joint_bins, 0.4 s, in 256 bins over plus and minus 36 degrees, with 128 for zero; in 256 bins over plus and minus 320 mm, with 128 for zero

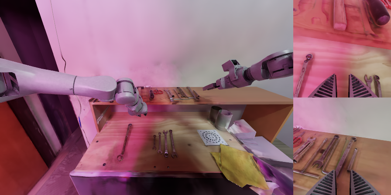R joints -6 -65 -4 -102 82 -77 -8, 701 -358 376, 81 22 -55, 26 -96 -1, 27. L joints -59 48 114 -123 -145 -4 58, 638 56 221, 65 -14 -75, 2 -98 20, 24. Base. Camera 48 18 611, 91 1 -41, 1 -100 -1

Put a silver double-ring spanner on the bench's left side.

128 128 128 128 128 128 128 58 122 181 97 119 133 179 133 53 128 128 128
